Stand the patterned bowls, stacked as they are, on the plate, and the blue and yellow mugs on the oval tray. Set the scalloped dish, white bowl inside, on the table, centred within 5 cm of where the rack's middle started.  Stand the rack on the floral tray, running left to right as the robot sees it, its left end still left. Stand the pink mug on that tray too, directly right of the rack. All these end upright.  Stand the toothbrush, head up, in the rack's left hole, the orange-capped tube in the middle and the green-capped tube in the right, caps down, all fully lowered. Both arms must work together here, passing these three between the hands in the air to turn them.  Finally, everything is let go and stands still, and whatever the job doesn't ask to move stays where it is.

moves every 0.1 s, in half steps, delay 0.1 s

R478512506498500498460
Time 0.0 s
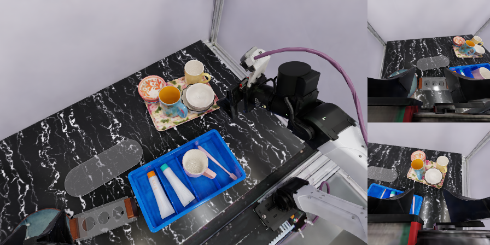C565 R532623333438541566573501568085 L421619250470521593594489532085

R455522511496498494460
R431534517491498493461
R418530526493500492487
R417510536500504496492
R435478537508506501500
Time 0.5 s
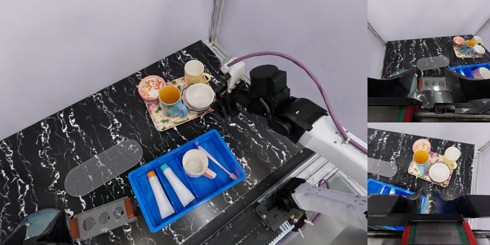C565 R522635332439554558570502571034 L421619250470521593594489532085

R433472539508506505500
R429476539506506504500
R413486541504504502500
R428488533504504502500
R430492531504504502500
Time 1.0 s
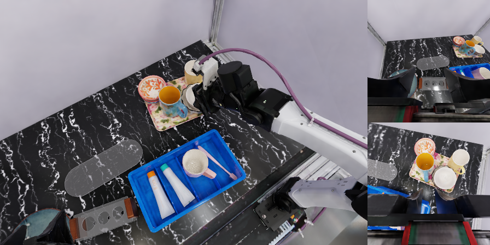C565 R509640336442559555569501572034 L421619250470521593594489532085

R428488533504504502500
R411490539502504502500
R426492530
R432500525500504500500
R440496523500504500500
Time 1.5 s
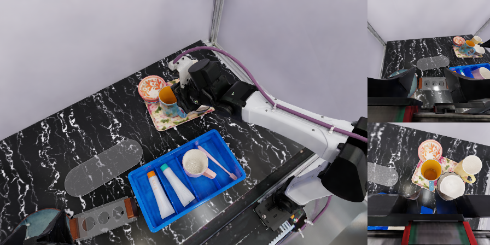C565 R497646341444563553569500573034 L421619250470521593594489532085

R436490525500504500500
R441496520
R455500513498504498500
R465496513
R467490513500502500500
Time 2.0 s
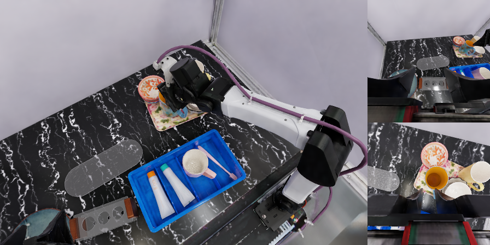C565 R487649344445566551568500573034 L421619250470521593594489532085

R471486510
R473486510
R473486508502502500500
R473486508
R473486508
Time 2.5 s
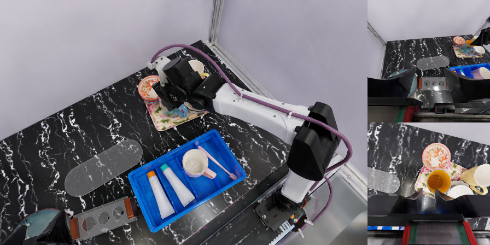C565 R483651345446568550568500573034 L421619250470521593594489532085

R480486505
R484484505
R486480505
R486476507502504504500
R486478505
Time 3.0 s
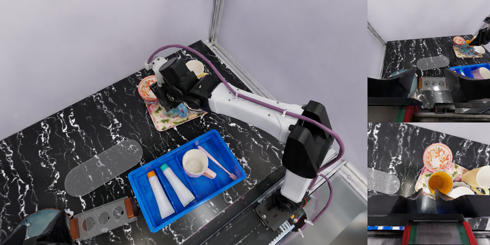C565 R482652345447569549568500573034 L421619250470521593594489532085

R486478505
R490482503
R496492502
hold
hold
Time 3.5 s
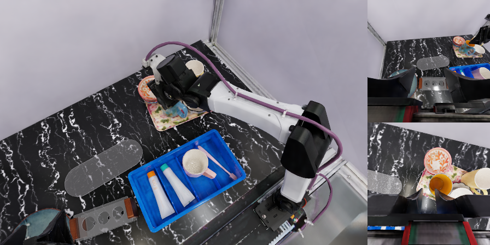C565 R480649346446567551569500572034 L421619250470521593594489532085

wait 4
R496516506
R493534511
R487550517
R485560519
R487560519
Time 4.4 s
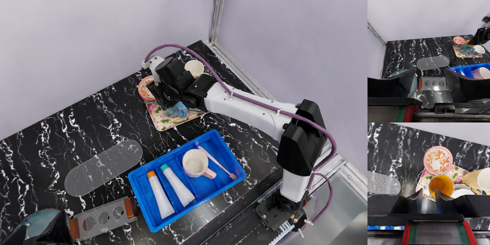C565 R479653347447568550569500572034 L421619250470521593594489532085

R489558515
R493548513
R495540510
R500528506
R502520504
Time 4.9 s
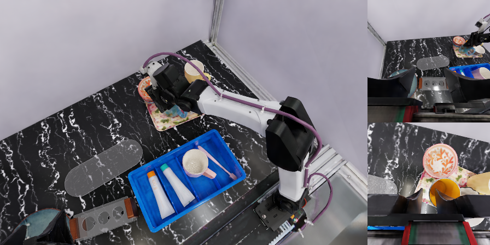C565 R476661349447568551569500572034 L421619250470521593594489532085

R504516502
R506516502
R506518500
R508518499
R506516498500500500466
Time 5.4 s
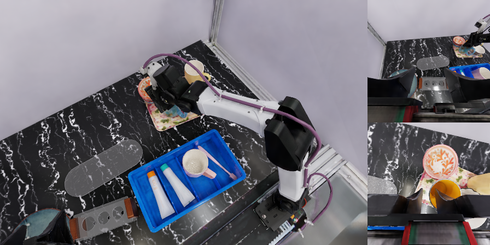C565 R476662349446567551569500572034 L421619250470521593594489532085

R502506500502500500466
R500498500502500502479
R500500498500500500493
R500500500500500500493
R500500500500500500493
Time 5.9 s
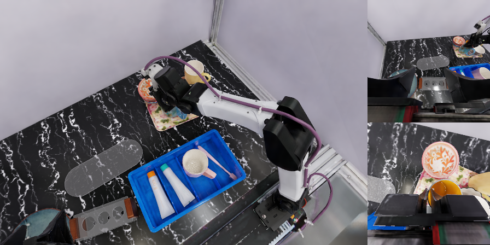C565 R477663349447567551570500572008 L421619250470521593594489532085

R502484498
R504470496
R506448494
R507426491
R509414489
R507402491
R500402498507500508493
R496402504511500509493
R493402509513500513493
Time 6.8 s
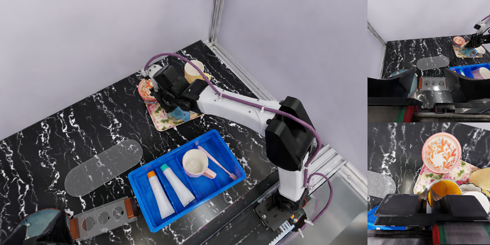C565 R479664346451573547569501572008 L421619250470521593594489532085

R491402511515500513493
R491402513515502515493
R491402513515502515493
R491404513515502515493
R491418513515502513493
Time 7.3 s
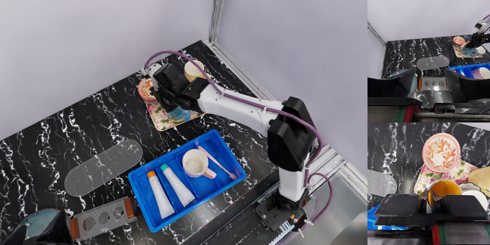C565 R479660346450573547569501572008 L421619250470521593594489532085

R491446513511502509493
R495484508506500504493
R496518504
R498528500
R498528500
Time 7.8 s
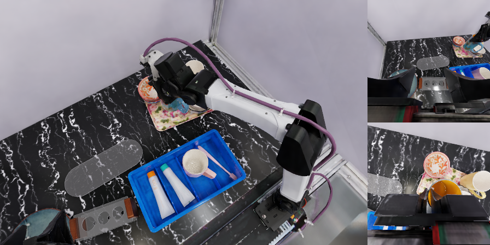C565 R478648348446566552570501571008 L421619250470521593594489532085

R498528500
R498528500
R498528500
R498526500
R500522498
R500512498
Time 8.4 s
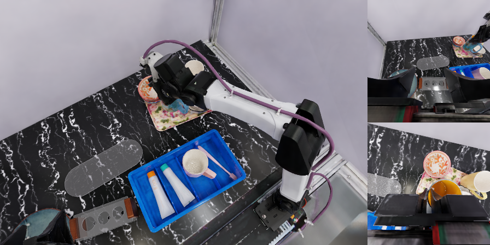C565 R478650348447567552570500572008 L421619250470521593594489532085

hold
R498494500
R498494500
R498494500
R498494500
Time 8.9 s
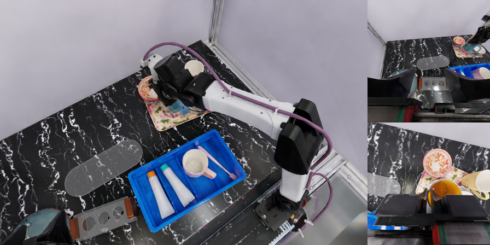C565 R478652348447568551570500572008 L421619250470521593594489532085

R498494500
R482490479500494500493
R467484458500488500493
R449480436500480500493
R438474422498476500493
R436468421498474500493
R454470443498480500493
R458478443498480498493
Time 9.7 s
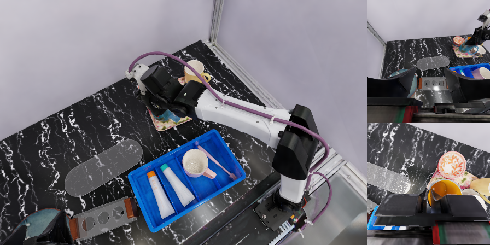C565 R468649336441567545560500580008 L421619250470521593594489532085

R459486439496480496493
R451490430496476496493
R455490435496480496493
R453490431496478498493
R453490431496478498493
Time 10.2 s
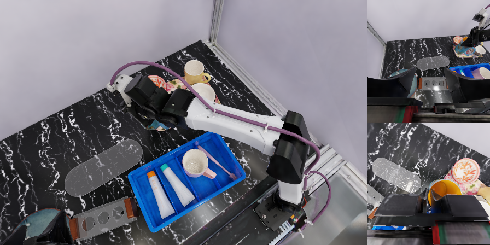C565 R459647325436567537550500587008 L421619250470521593594489532085

R448490428498476498493
R457492439498480498493
R455494433496478498493
R455494431496476498493
R448494428496474498493
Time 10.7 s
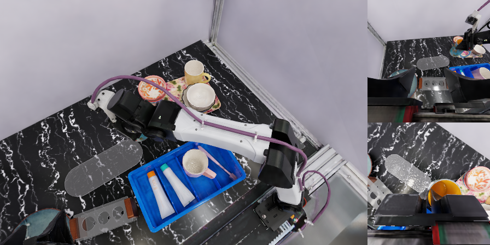C565 R450647313432568529539500592008 L421619250470521593594489532085

R459494437498478498493
R459502431496478496493
R459508431496476496493
R452510427496474496493
R461508439498478498493
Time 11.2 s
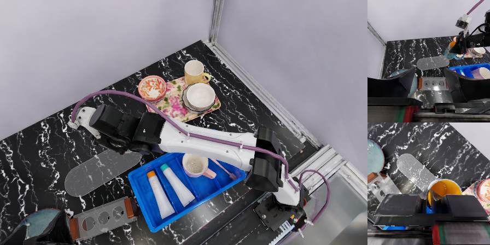C565 R440649301429568520526500596008 L421619250470521593594489532085

R463512433496478496493
R461514431496476498493
R455512431498476498493
R461512439498478500493
R472520448496482498493
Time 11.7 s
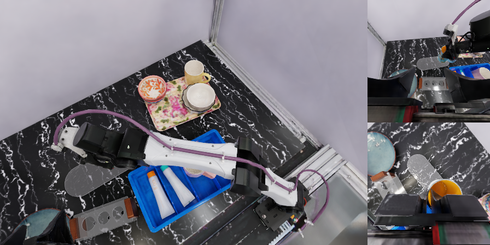C565 R431654289428568510514499599008 L421619250470521593594489532085

R481522461496486498493
R482518473496488500493
R481512481498490502493
R483500483498492504493
R481492485498494506493
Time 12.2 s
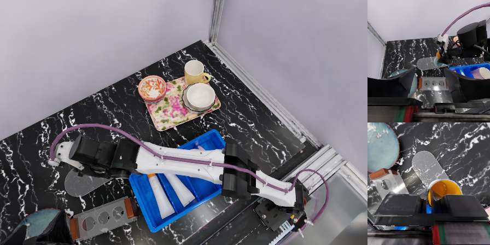C565 R429662284430571505507500600008 L421619250470521593594489532085

R481488487499494508493
R481488489499494508493
R483492491499496508493
R485498491498496506493
R485504491496496506493
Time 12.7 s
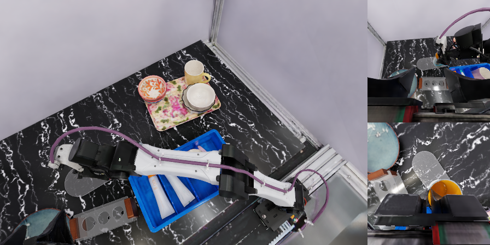C565 R427663283429571505506500600008 L421619250470521593594489532085

R489504491496496504493
R493506488
R497508488
R499508490
R499508488
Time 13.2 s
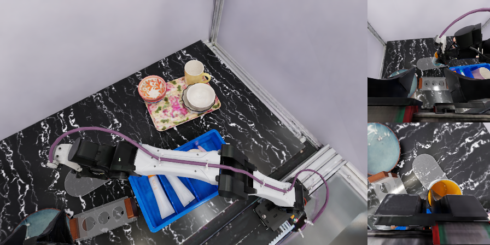C565 R426663284427569505506500600008 L421619250470521593594489532085

R499508490
R501508490
R501508492
R502506494
R500504496
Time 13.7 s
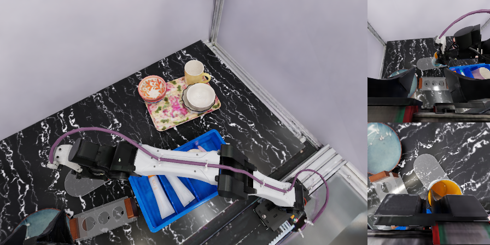C565 R425663283427569503505501600008 L421619250470521593594489532085

R502504498
R502504498
R502504500
hold
R502504500
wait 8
R502502500500500498525
R502502498500500498525
R502502500500500498522
R504504500
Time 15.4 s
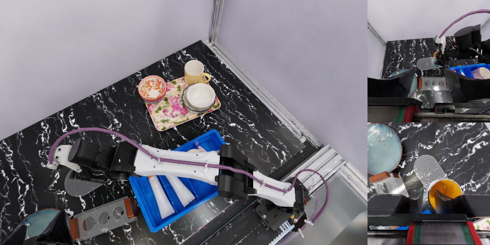C565 R425663282427568503504501600031 L421619250470521593594489532085

R504504502
R504504502
R504504502
R512480501
R520458502
R528422504498506498500
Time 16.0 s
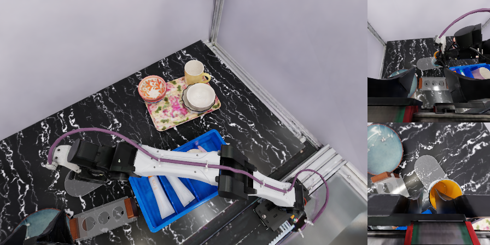C565 R425662282427568503504501600032 L421619250470521593594489532085

R535390507496512498500
R545398533492522503500
R557416558490532505500
R566458571488536499500
R567470589488540501510
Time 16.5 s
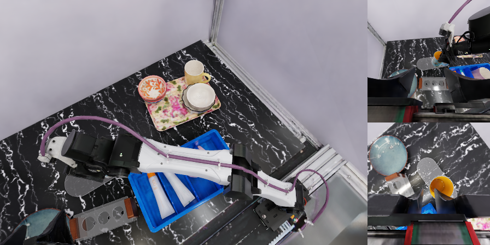C565 R429650283427568504510504599032 L421619250470521593594489532085

R557470596488542507510
R559470594491542509507
R539462567495530512500
R535456566495530514500
R537456569495532514500
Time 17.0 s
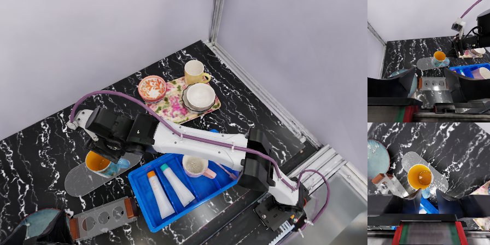C565 R440652299431571515531511594042 L421619250470521593594489532085

R550462580493536513500
R541464563495528512500
R544462573495532512500
R546462575495532512500
R554466582493536513500
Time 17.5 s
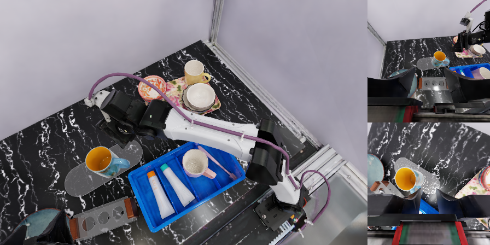C565 R446651311432570522546516587042 L421619250470521593594489532085

R543468559497528510500
R547468567497530510500
R547466571497532510500
R558470578493536511500
R547470559495528510500
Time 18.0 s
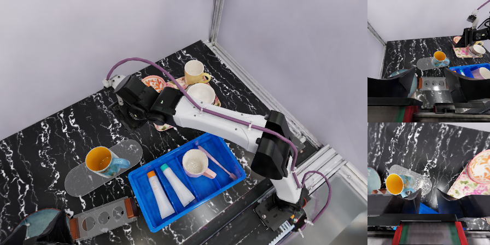C565 R453650323435570530559521578042 L421619250470521593594489532085

R551470566495532508500
R551470568495532508500
R558470578495536508500
R546470557497528508500
R553470564497530508500
